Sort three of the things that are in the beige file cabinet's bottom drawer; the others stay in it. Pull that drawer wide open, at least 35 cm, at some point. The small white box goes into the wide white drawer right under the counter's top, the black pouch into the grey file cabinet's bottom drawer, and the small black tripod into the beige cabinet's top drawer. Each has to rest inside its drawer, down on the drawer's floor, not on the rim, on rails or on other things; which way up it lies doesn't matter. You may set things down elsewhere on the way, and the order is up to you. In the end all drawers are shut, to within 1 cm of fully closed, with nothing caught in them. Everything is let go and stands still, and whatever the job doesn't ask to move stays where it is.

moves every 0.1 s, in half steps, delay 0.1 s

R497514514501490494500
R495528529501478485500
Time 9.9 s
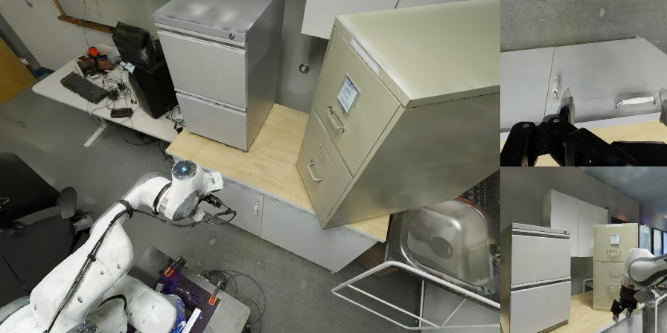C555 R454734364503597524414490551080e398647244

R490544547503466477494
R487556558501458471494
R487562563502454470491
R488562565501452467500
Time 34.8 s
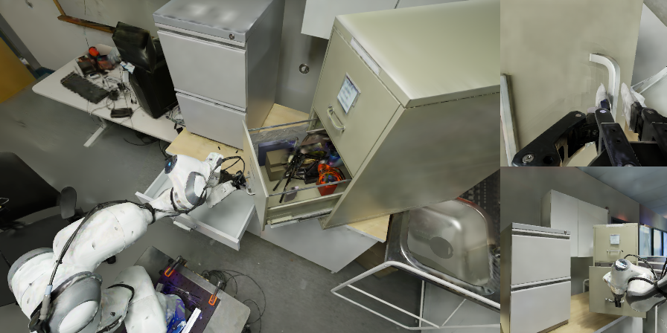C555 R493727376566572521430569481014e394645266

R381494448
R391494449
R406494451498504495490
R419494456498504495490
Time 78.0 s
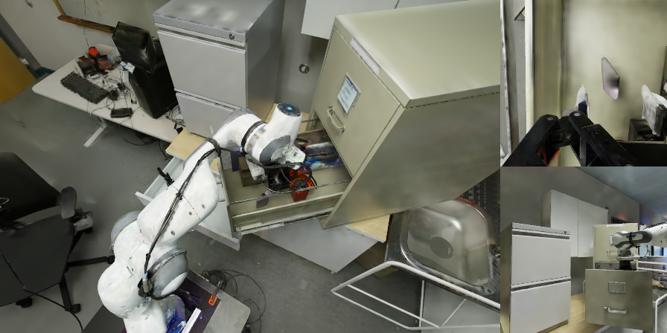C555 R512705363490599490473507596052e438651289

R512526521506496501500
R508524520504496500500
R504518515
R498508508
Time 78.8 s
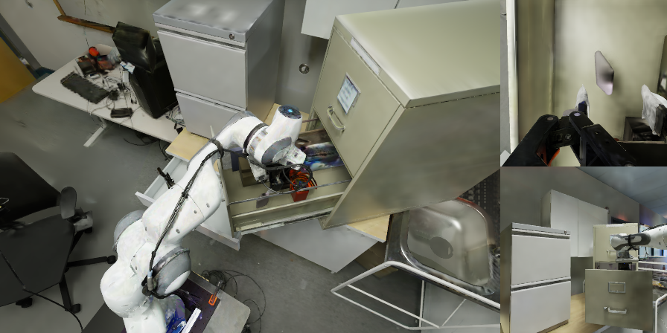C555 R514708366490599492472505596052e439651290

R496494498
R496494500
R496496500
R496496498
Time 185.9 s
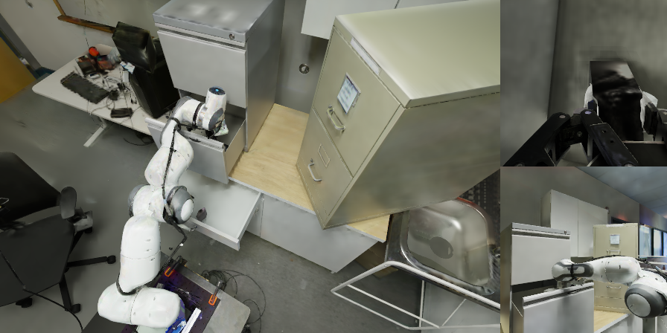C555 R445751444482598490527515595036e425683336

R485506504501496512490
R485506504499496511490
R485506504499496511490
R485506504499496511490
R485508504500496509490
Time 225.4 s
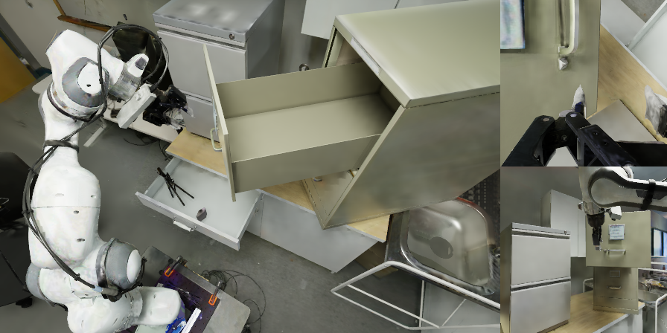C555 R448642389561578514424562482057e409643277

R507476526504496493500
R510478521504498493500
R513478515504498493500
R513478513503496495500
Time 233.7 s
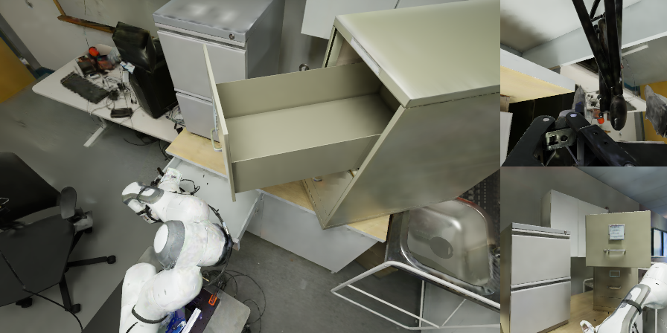C555 R390765415462559571412500452057e461669299

R489510522
R491506518
R493502514
R495500511
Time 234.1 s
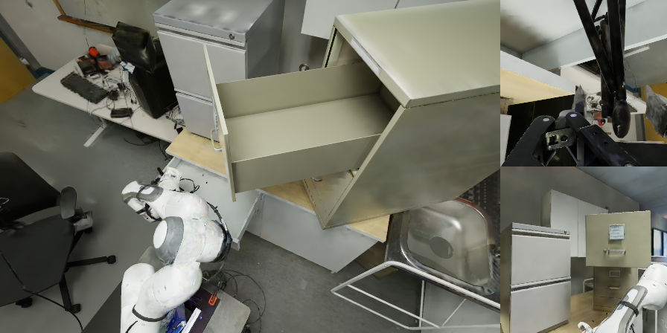C555 R389766417462560571412501452057e460669302

R496500509
R496500509e492496507
R495500506e493496505
R496500504
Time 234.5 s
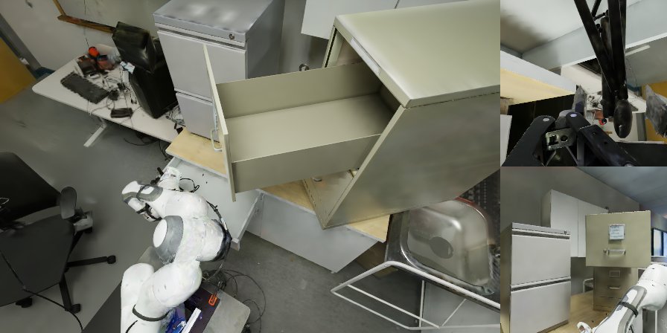C555 R389766418462559571412500453057e459669303

hold
hold
hold
R504500500
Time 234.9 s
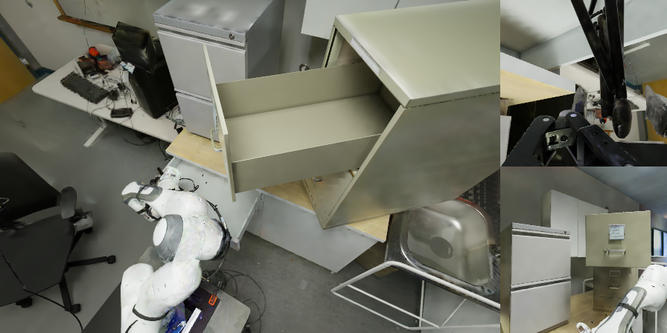C555 R388766418462559571412499453057e459669303

R504500497
hold
hold
hold
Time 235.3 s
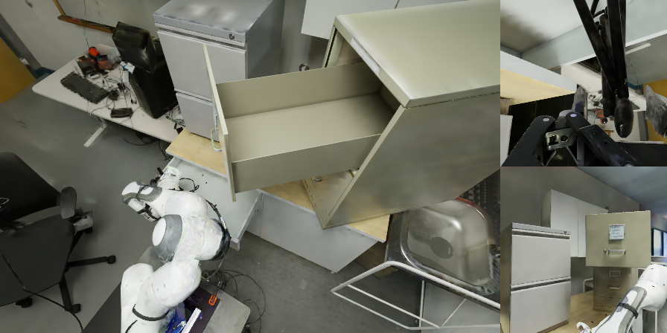C555 R388766419462559571411499454057e459669303

hold
R499502497
R497502496
R497502496
R497502496498498499460
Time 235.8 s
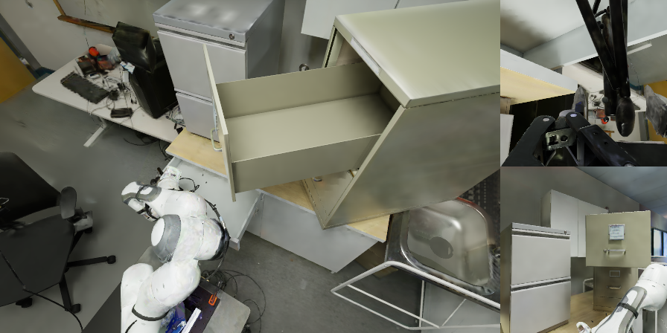C555 R389766419463559571411500454057e458669303

R497502496498498499460
R497502496498498499460
R499502497497500501460
R501502498500500500462
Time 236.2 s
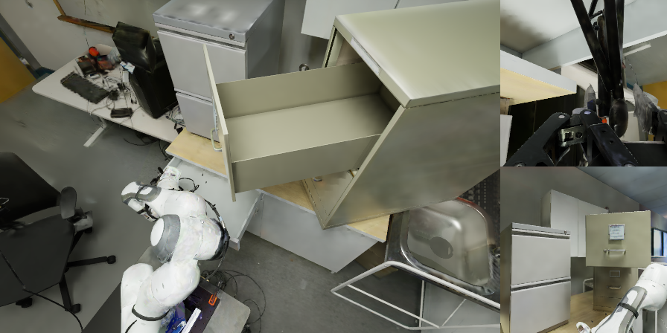C555 R388766418462559571412500453035e458668303

R501500498500500500467
R501500498500500500467
R501500498500500500467
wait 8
R501494498
R501486498
R501472498
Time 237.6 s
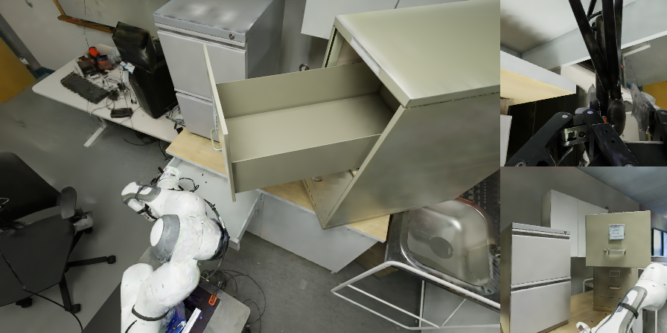C555 R388766418462560571412500453033e458668303

R502458501
R502442505
R501430507
R501444507
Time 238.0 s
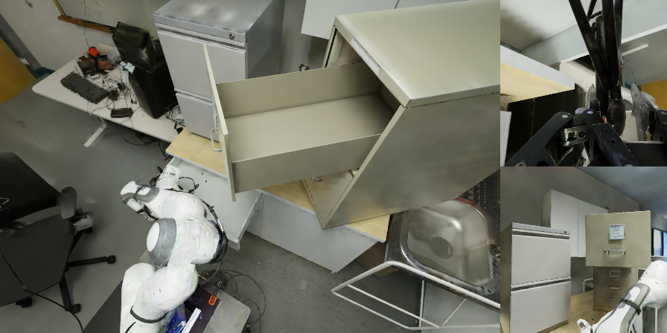C555 R388762417461560570412499453033e457665299

R501462507
R501478507
R501486507
R500484509
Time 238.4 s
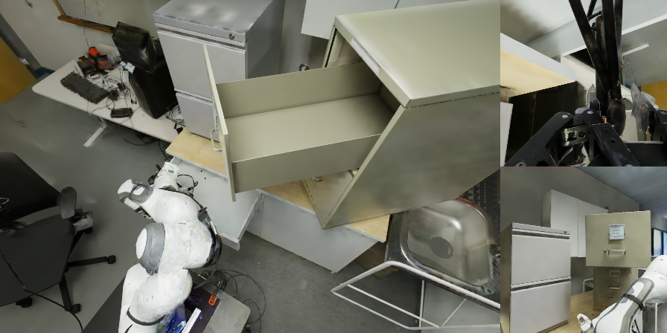C555 R389758417462560570412500453033e454661295

R499482511
R499484511
R499486511
R499490511
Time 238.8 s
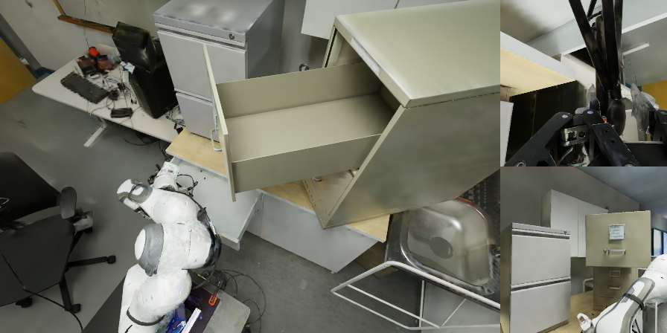C555 R388757417462560571412500453033e453661295

R500492509
R499496506
hold
hold
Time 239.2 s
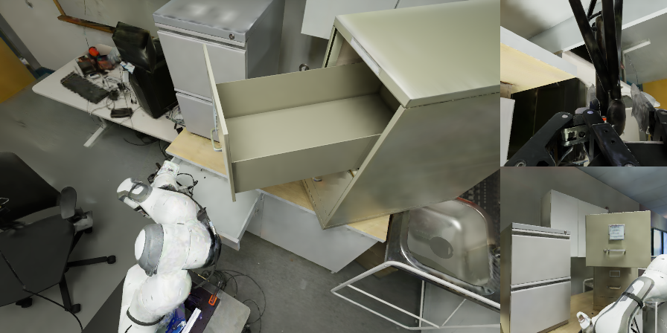C555 R389756418462559571412500453033e453661295

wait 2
R500466487502496501490
R502428474503492504490
R526390461507490504490
R553376450510492503490
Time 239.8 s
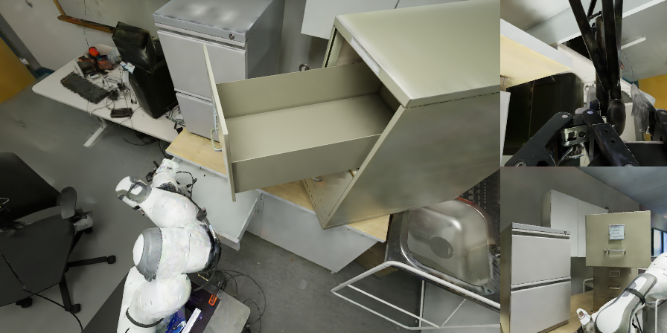C555 R387750418459558571413498451033e454659289

R569374441511494501490
R571374437512496504490
R566368434512496504490
R559358431513496504490
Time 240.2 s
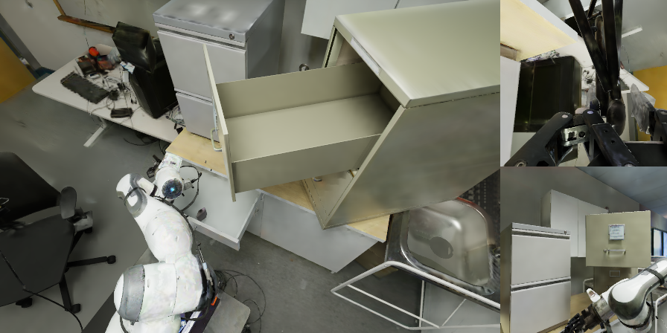C555 R396731412457555572414500448033e452654267

R554350426516496503490
R555346420516496503490
R553344415515498501490
R553344410513498500490
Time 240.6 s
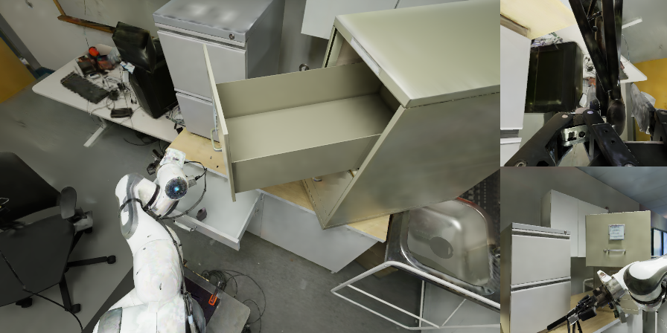C555 R404711404456552573415501448033e447655246

R539382430512500499490
R540382428512502499490
R541378426511502496490
R545364417509504495490
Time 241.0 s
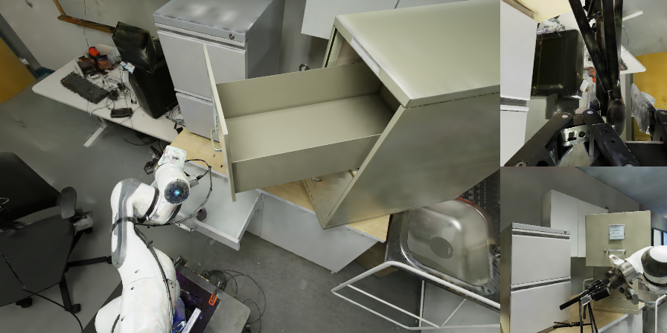C555 R409695395456549575415503448033e442660229

R551348409512506495490
R542382427509506495490
R529424450508504497490e477534446
R519464471506502496490
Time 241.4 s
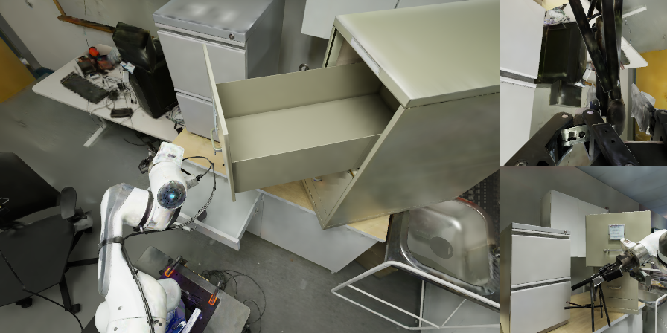C555 R414677385458548577414506449033e437665219

R513486487
R511488492
R512488493
R512488493
R510488494
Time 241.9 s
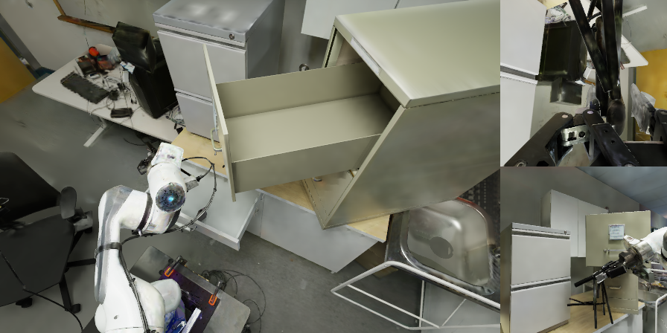C555 R415675383458548577414506449033e436666216

R507490495
R504494497
hold
hold
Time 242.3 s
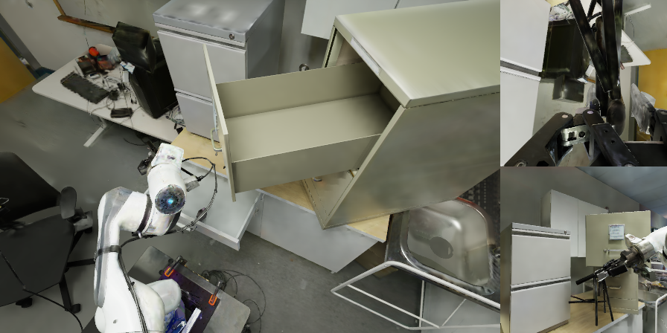C555 R416674382459547578414508450033e436667215

R499504502
R499504502
R499504502
R499504502
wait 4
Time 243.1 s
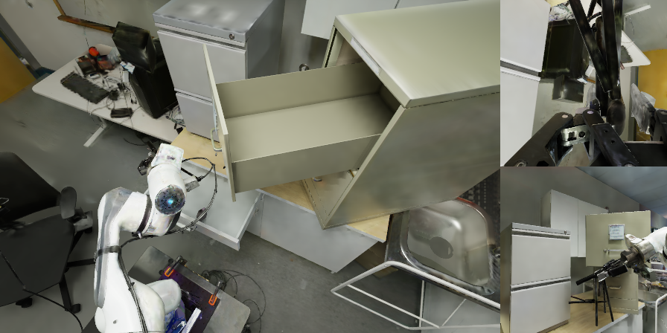C555 R416674382459547578414508450033e436667215

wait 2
R512460475503504499490
R523420449504506497490
R534384423504508496490
R537362402502510496490
R537358393500512496490
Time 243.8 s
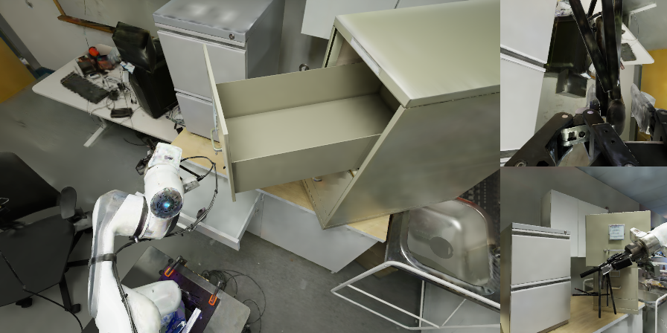C555 R419665377461545580413512452033e433670212

R536362391499512497490
R534370394499514497490
R533374396499514497490
R532376398497514496490
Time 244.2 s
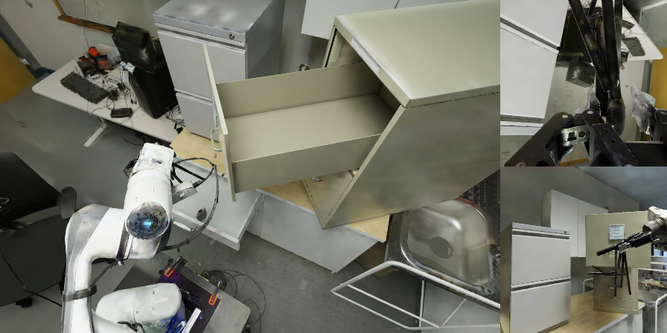C555 R424644362467544584412517456033e427675205

R532376398497514496490
R534374399500516496490
R534374399500516496490
R537376398500516496490
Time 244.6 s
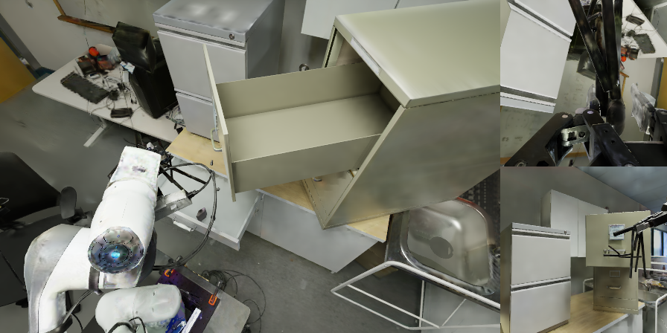C555 R429626346474542587410521462033e423677203

R539376399500516496490
R546376402501516494490
R552374408501518494490
R560372418502518492490
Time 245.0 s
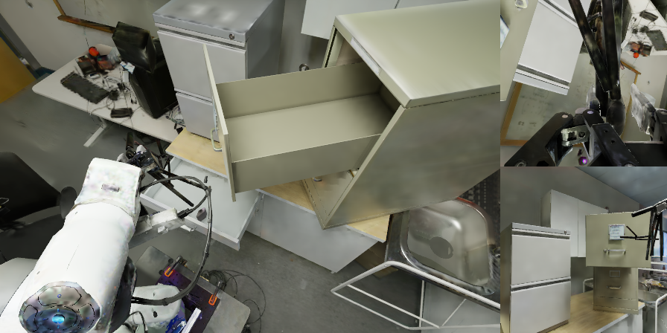C555 R435608330481539590409527469033e421676203

R569372427502518492490e505438554
R577370433504516491490e509432563
R584370439505516489490
R589368441508514488490
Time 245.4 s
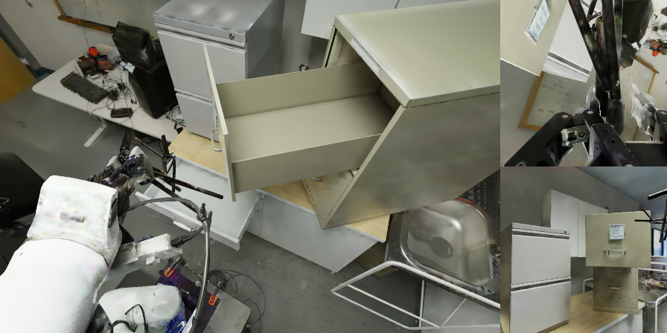C555 R444591316490535593408533478033e421672206

R592368445507512486490
R602372456508510484490
R610374467508510484490
R606396497506508487490
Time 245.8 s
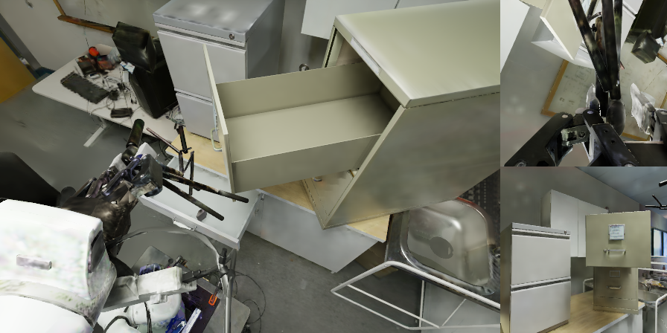C555 R458574305499529596409540487033e424664214

R600416523505506489490
R591434541503504490490
R563450540500504491490
R553462551501502494490
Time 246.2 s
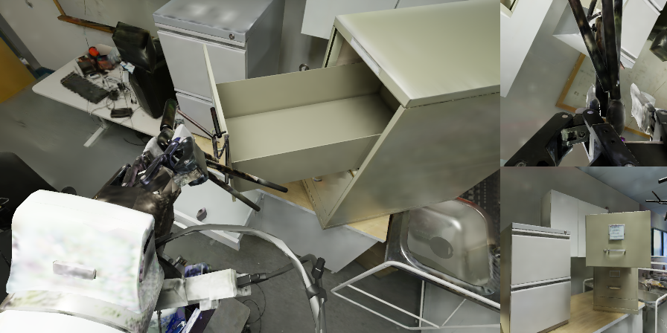C555 R474564305503525597411544491033e430657227

R548468561501502494490
R554474571501502494490
R543476561
R534476572502500496490
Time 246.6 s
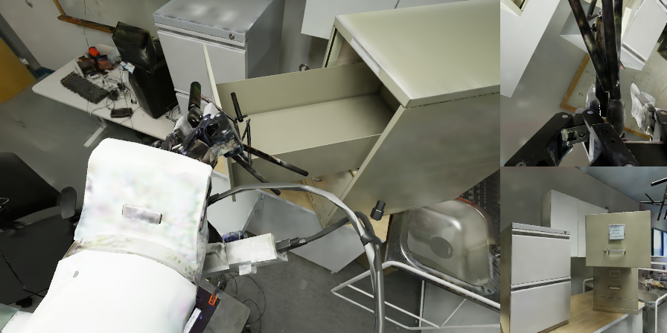C555 R483562312504525597411545491033e435653236

R525476581
R524476592503498499490
R518478580
R511478586504498500490e513488564
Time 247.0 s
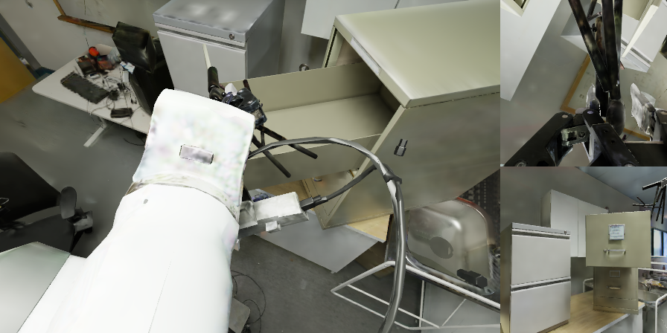C555 R489562323502526597411544490033e438651245

R503480589504498500490e509490558
R501484594504496502490
R499486580
R497490583503496504490
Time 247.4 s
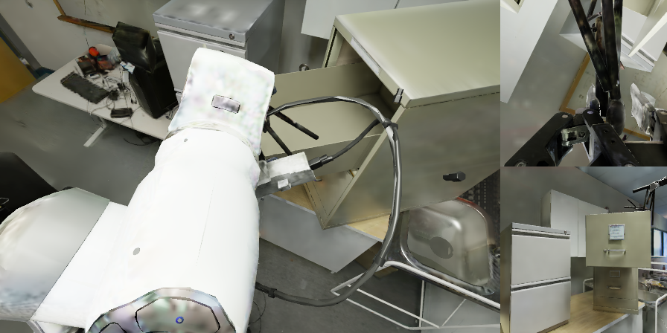C555 R491562335501526597411544489033e441650252

R495492587504496506490
R494496593503496508490
R492494579503496508490
R494504580501496512490e506498556
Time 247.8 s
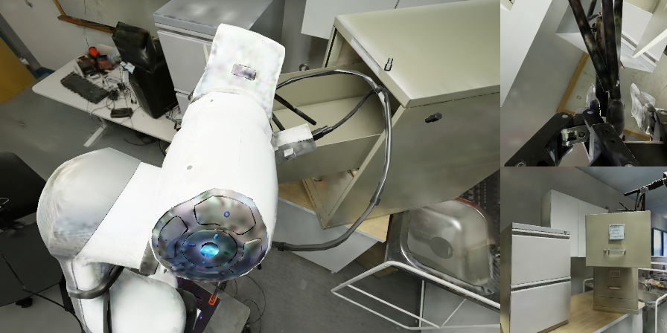C555 R493564347498527596410542486033e443650258

R494510580498496513490
R496516585497496514490
R492510570498498513490
R493520564497498514490
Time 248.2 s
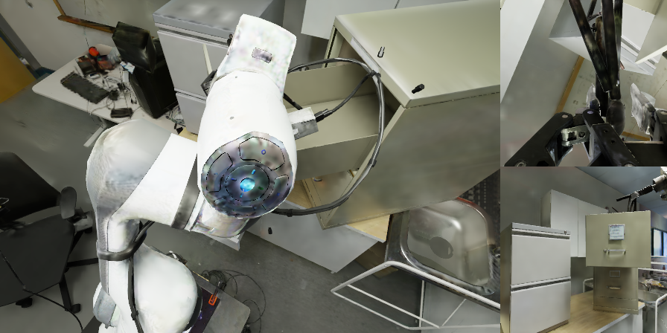C555 R495569359494530595409538483033e445651264

R499530555495498515490
R509546558491498518490e513506520
R507540553492498516490
R506550552491496518490
